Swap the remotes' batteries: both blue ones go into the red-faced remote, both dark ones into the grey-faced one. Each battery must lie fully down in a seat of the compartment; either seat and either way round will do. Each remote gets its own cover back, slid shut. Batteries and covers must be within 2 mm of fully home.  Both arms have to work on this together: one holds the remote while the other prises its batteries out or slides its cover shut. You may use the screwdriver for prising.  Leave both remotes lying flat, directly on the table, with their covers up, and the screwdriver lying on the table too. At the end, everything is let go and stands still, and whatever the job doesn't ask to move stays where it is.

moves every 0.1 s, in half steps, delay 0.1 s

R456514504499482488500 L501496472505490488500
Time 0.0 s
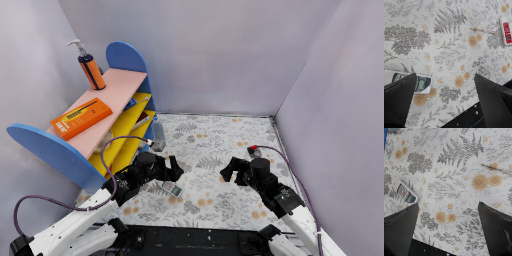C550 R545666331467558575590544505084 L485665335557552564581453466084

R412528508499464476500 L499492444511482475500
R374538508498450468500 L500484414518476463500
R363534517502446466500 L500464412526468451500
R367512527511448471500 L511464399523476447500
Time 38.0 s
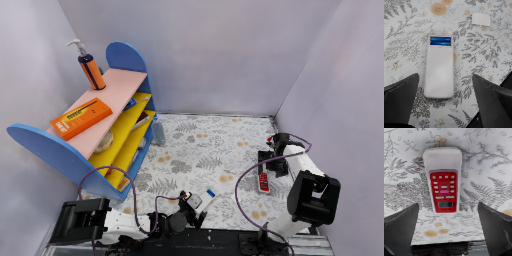C550 R601698343504599515598499481083 L514696306571532562567492427078

hold
hold
hold
hold
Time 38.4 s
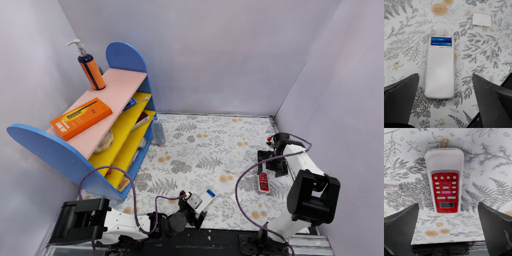C550 R601698343502599515598500481083 L514696306571532562568492427078

R500516506502500498500
R501530512504498498500
R501530512
R500540510
R498542506
R496544504504498498500
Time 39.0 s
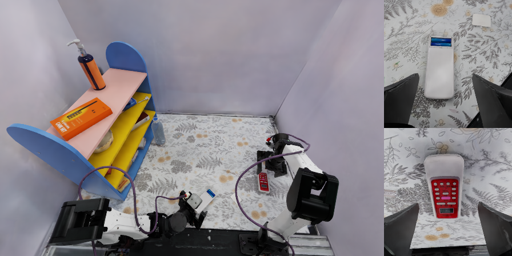C550 R601702344503599516598500481083 L515695306571532562568492427078

R496534504
R498530504
R498526504
R496532500500498498500
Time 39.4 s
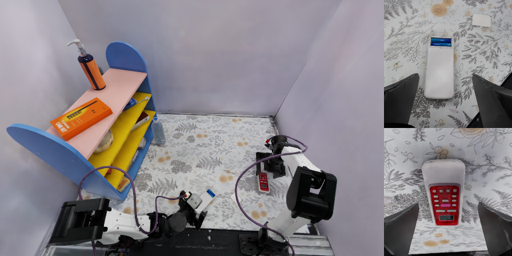C550 R601705344503599517598500481083 L515695306571532562568492427078

R494534496
R494534496
R494528496
R494520498
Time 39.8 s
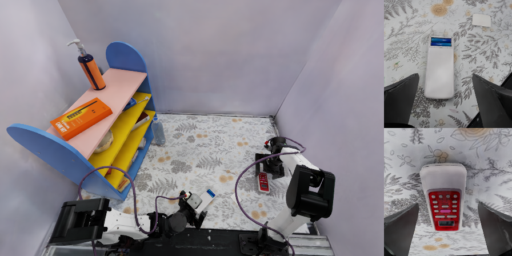C550 R601708344503599516598500481083 L514695306571532562568492427078

R496516500
R496514500
R494514498
R494514496
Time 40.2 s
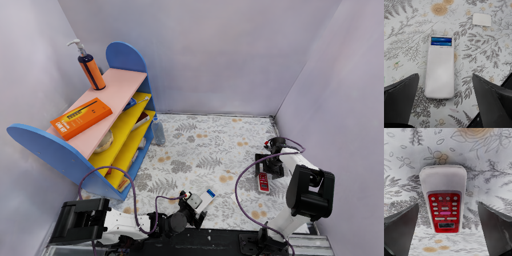C550 R601709344503599517598500481083 L514696306571532562568492427078

R496512496
R498508498
hold
hold
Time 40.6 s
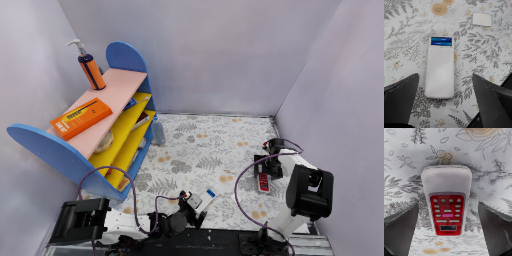C550 R600710344503599516598500482083 L514696306571532562568492427078

hold
hold
hold
R502500498498500500460
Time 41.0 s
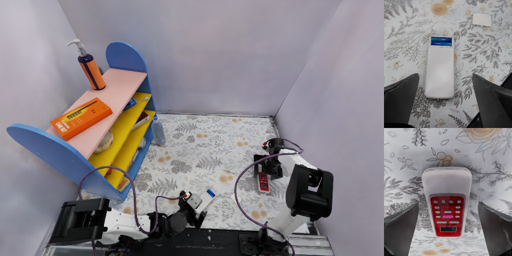C550 R600710344503599517598500482083 L514696306571532562568492427078

R502500498498500500460
R500500498498500500468
R500498498498500500486
R500498498498500500486
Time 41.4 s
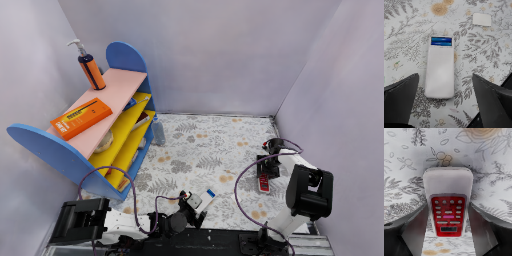C550 R600710344503599517598500482055 L514696306571532562568492427078

R500498500498500500486
R502482502504500498490 L502490496494502494500
R502466506510500496490 L502480492487504489500
R504450510516500495490 L498468500467504476500
R505434512522500493490 L492466510448502468500
R505424516528500493490 L483472525434500465500
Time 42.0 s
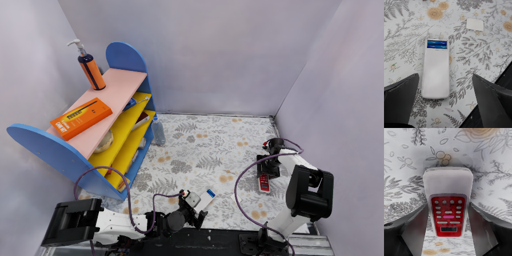C550 R601708344504598519598500482055 L514690307575530559566478428078

R505422516528500493490 L481482521426502466500
R503426514526500493490 L483488513422506466500
R503432514526500493490 L484488509420508464500
R470436509523512513490 L486484507420510462500
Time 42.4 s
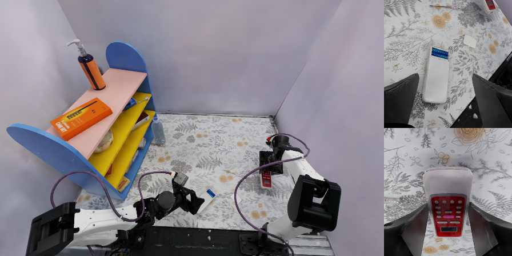C550 R601700346507595529598498482055 L510685315577533555563449442078

R436438509524522533490 L488480507420510460500
R404444507523532553490 L488476505420510458500
R382448508521536567490 L488470505422510456500
R372452506522538573490 L488468507422510456500
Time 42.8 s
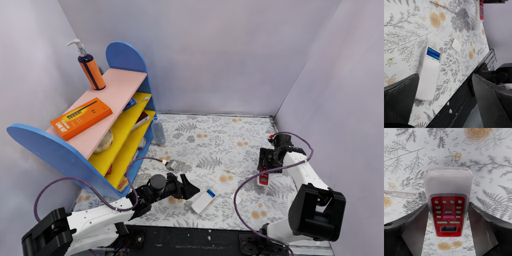C550 R593692347498593538595514472055 L505681322583534545550419470078

R366456505520540577490 L490470508422510456500
R364454507522540579490 L491470512422510456505
R367446519526542579490 L491464512426510454505
R375442524528540577490 L489456517428508451500
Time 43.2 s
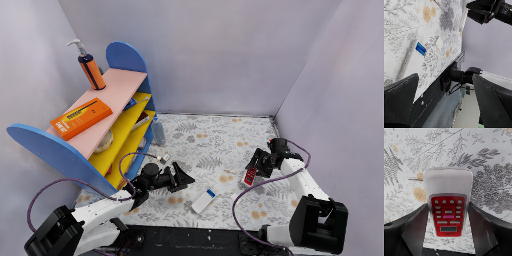C550 R575691344477587543578543455055 L501679327588533535533406505082

R381438528528538575490 L489450519431508449500
R387436530530536573490 L491456520434506451500
R389434529529536571490 L493464522436504455500
R395434527529534569490 L519476519454506466500
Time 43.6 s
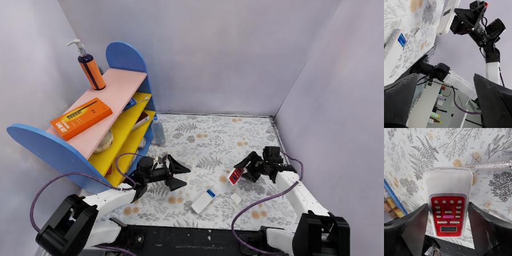C550 R559689344463576554553565446055 L499675332593525529513408537082

R399432527529532565490 L543484520473506477500
R411430528529530561490 L541484512489508485500
R419428530529528559490 L528484503498506490500
R430428533529530555490 L508486502500502492500
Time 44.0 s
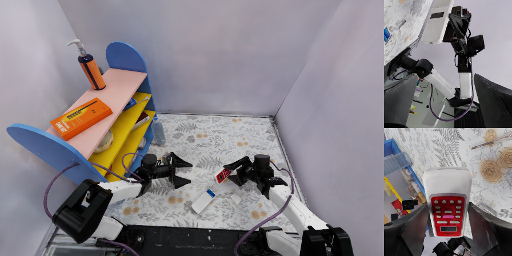C550 R547688342454564561531576443055 L504675334595521524507413548082

R434426533531532555490 L502492502
R431434523529526551490 L502494500
R429442515524522547490
R453440518524518537490
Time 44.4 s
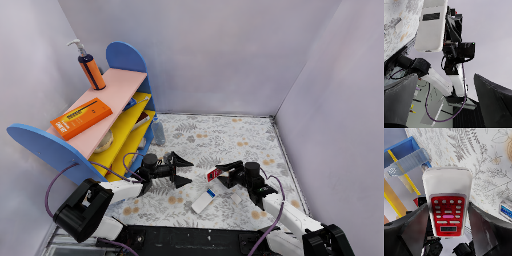C550 R534688341449552569509582444055 L504673335595519524505412548082

R475442525521514527490
R497442528521512519490 L500506498
R501448524519508515490 L500504496
R501456518517506513490 L500504496
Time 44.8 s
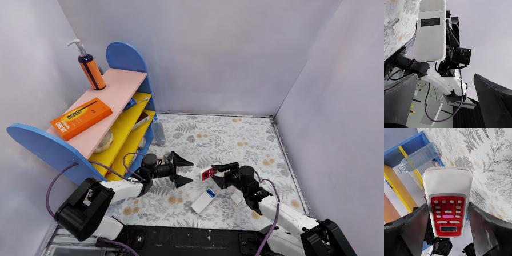C550 R530686342449547572501584446055 L504673335595518525504412548082

R499458516517504511490 L500502496
R501462514514502509490 L500502496
R500470510512502507490 L500502496
R500478506510500504490
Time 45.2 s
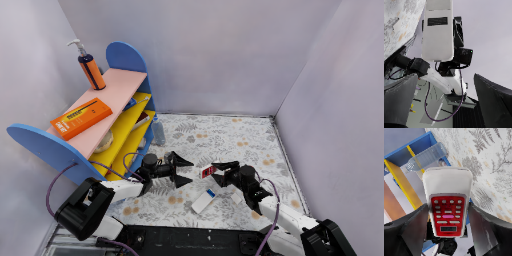C550 R530683343449543574497586449055 L504673335595518524504412548082

R498484502506498502490
R498492500
hold
hold
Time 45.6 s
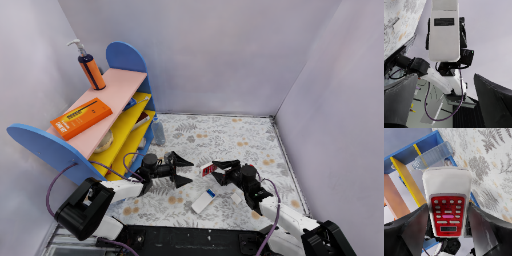C550 R530681344449539576495587452055 L504673335595518524504412548082

hold
hold
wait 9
L516504505500500500500
L533504510502500498500
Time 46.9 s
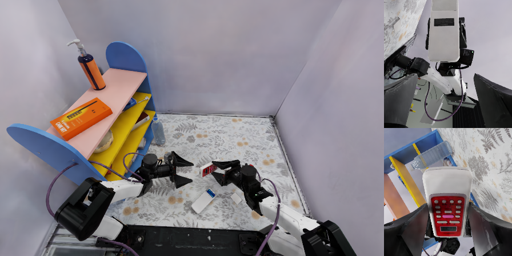C550 R530681344448540576496587452055 L504673335595518524504412548082

L531504513
L537500520504498496500
L535486528510498494500
L540480530512498491500
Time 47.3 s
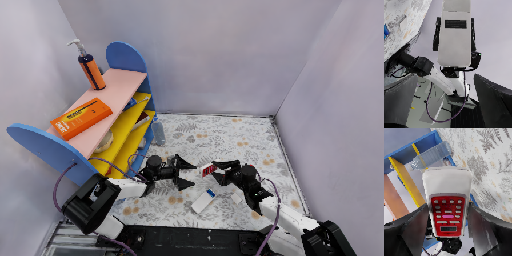C550 R530681344448540576496587451055 L508677333596520521507414551082

L531480527510498492500
L527482523510496494500
L525482523510496494500
L527482523510496494500
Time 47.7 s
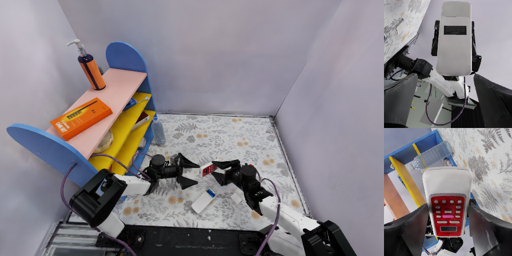C550 R530681344448540576496587452055 L512678334596519520507414551082

L529484523508498494500
L527486523508498494500
L525484523508498494500
L519484521508496494500
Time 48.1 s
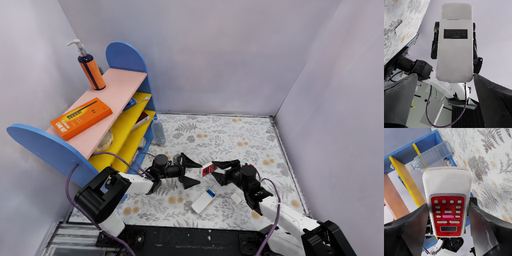C550 R530681344448540576496587452055 L515679335596519519507414550082

L515482519508496494500
L513480519508496494500
L511482517508496496500
L511482517508496496500
